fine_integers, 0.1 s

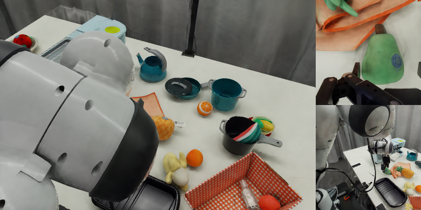R 556 73 43, -1 -2 -100, -96 -30 2, 88. Camera 60 -260 790, 67 20 -71, 28 -96 0
55579,7277,4253,25092,-18504,105,8840

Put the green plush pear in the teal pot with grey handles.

56360,8131,2536,25245,-18643,-6,8792
